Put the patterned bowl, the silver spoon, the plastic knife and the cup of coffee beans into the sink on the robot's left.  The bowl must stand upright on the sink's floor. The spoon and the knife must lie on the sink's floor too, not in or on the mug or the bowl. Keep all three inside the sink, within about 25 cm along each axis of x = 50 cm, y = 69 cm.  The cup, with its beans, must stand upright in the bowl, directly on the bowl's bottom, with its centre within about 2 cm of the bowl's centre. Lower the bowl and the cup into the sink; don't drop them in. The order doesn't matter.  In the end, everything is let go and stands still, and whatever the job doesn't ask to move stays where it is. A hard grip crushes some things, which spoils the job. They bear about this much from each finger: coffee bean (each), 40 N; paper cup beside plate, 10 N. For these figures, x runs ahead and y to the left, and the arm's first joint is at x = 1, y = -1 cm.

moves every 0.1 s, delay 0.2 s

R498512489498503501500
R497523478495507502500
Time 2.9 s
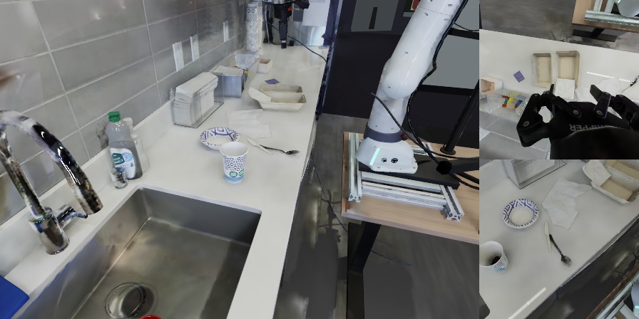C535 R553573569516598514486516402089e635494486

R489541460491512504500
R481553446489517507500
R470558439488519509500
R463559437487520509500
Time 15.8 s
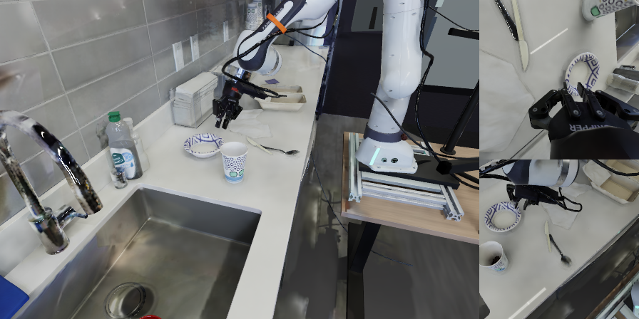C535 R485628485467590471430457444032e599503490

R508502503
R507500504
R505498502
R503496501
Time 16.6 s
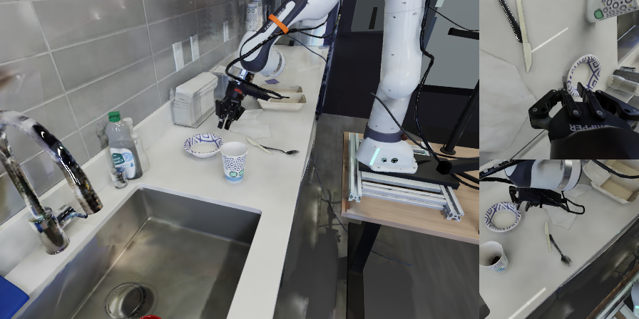C535 R487628486466590472431456443032e601503490

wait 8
R494511497
R489520495
R484529492
R480535489
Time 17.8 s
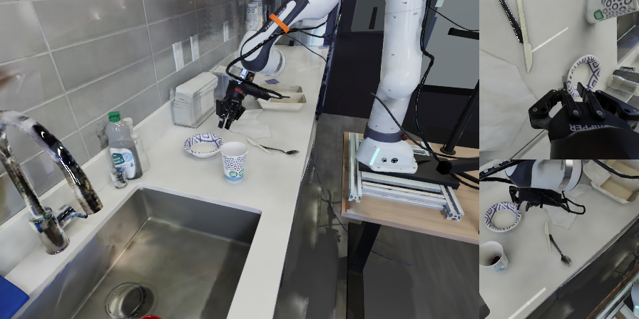C535 R488629486466590472430456443032e600503490

R478533488
R479529489
R482519492
R485510495
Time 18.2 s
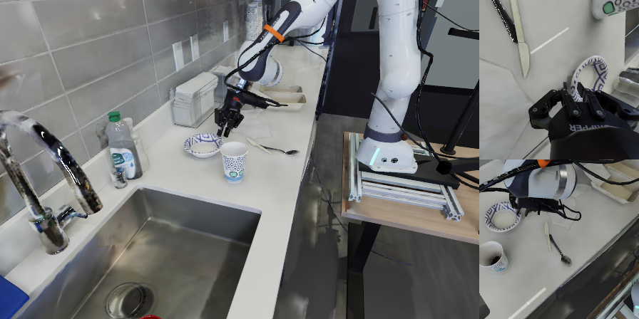C535 R485638483467590472430457444032e594506492

R487504497
R489501498
R491501498
R495502499
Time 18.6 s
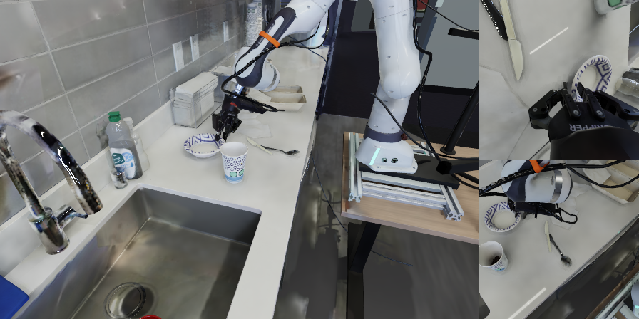C535 R483640482466590472430456444032e591509493

R498503500
R500502501
R501501502
R501500502
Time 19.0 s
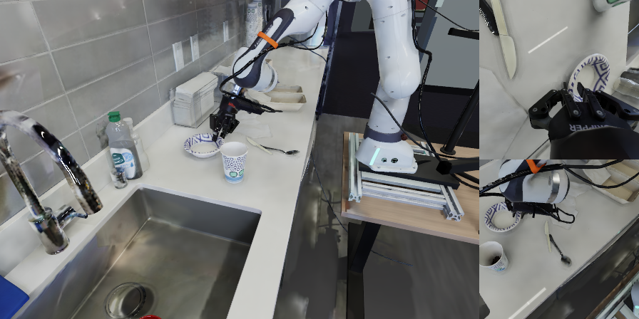C535 R481641482466590472431456443032e590510493

R501499502
R501499502
hold
hold
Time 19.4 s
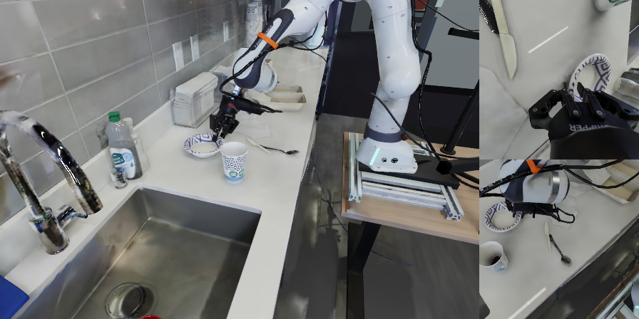C535 R481641482466590472431456443032e590510494

hold
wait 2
R500499498500500500468
R500500497500500500468
R500500497500500500470
